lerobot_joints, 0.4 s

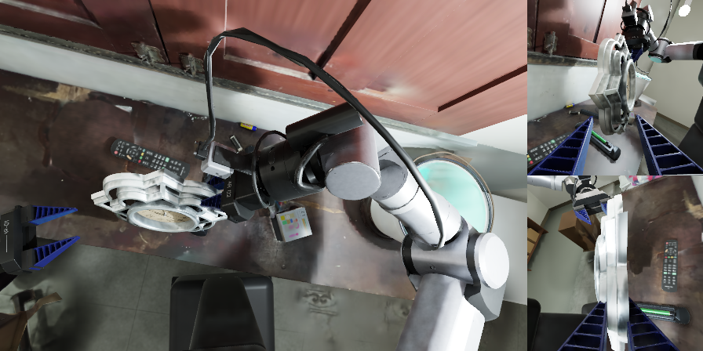R joints -69 -52 41 -101 -115 71 -108, 333 36 327, -17 79 -59, 92 -8 -37, 21. L joints -1 81 -33 -81 8 -83 25, 288 274 275, 32 -94 10, -90 -27 33, 55. Camera 303 2 871, 13 -15 -98, -2 -99 15
{"right_j1.pos": -69.4, "right_j2.pos": -51.9, "right_j3.pos": 40.7, "right_j4.pos": -100.7, "right_j5.pos": -114.5, "right_j6.pos": 70.8, "right_j7.pos": -107.8, "right_grip.pos": 20, "left_j1.pos": -0.6, "left_j2.pos": 81.4, "left_j3.pos": -32.8, "left_j4.pos": -80.8, "left_j5.pos": 8.2, "left_j6.pos": -82.7, "left_j7.pos": 24.7, "left_grip.pos": 54}

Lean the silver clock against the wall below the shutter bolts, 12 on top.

{"right_j1.pos": -59.5, "right_j2.pos": -48.6, "right_j3.pos": 33.9, "right_j4.pos": -96.0, "right_j5.pos": -121.2, "right_j6.pos": 68.7, "right_j7.pos": -108.5, "right_grip.pos": 0, "left_j1.pos": -0.7, "left_j2.pos": 79.8, "left_j3.pos": -35.1, "left_j4.pos": -77.1, "left_j5.pos": 13.8, "left_j6.pos": -87.5, "left_j7.pos": 12.8, "left_grip.pos": 54}
